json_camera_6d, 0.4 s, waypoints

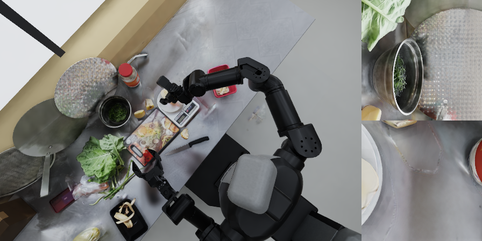R -91 -160 1164, -41 -16 90, 56 -82 11, 77. L -218 175 1034, -63 -69 35, 75 -65 8, 92. Camera 1191, 0 -13 -99
{"right": {"position": [-0.091, -0.160, 1.164], "rotation": [-0.719, -0.547, -0.429, 0.561, -0.821, 0.107], "gripper": 0.077}, "left": {"position": [-0.218, 0.175, 1.034], "rotation": [-0.170, -0.314, -0.934, 0.754, -0.651, 0.082], "gripper": 0.092}}

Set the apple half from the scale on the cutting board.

{"right": {"position": [-0.091, -0.160, 1.165], "rotation": [-0.713, -0.554, -0.431, 0.568, -0.816, 0.109], "gripper": 0.064}, "left": {"position": [-0.218, 0.175, 1.034], "rotation": [-0.170, -0.314, -0.934, 0.754, -0.651, 0.082], "gripper": 0.092}}
